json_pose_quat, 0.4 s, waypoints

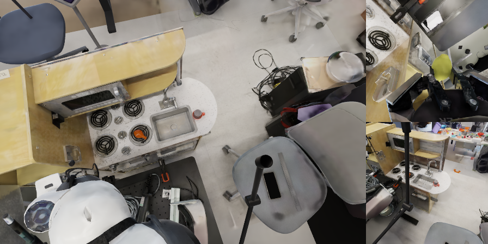R 326 253 279, 17 34 -93, -82 57 6, 35. Camera 254 -196 1070, 28 -8 -96, -27 -96 0
{"arm": {"position": [0.326, 0.253, 0.279], "rotation": [0.155, -0.447, 0.874, 0.114], "gripper": 0.035}}

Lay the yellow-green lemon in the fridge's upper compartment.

{"arm": {"position": [0.348, 0.373, 0.244], "rotation": [0.294, -0.580, 0.734, 0.195], "gripper": 0.020}}
